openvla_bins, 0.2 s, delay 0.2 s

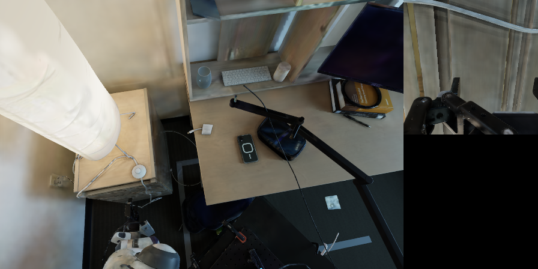R -373 368 1061, -18 -71 68, 6 69 73, 88. Camera 981, 0 -38 -93

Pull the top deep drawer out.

126 118 133 133 127 128 255
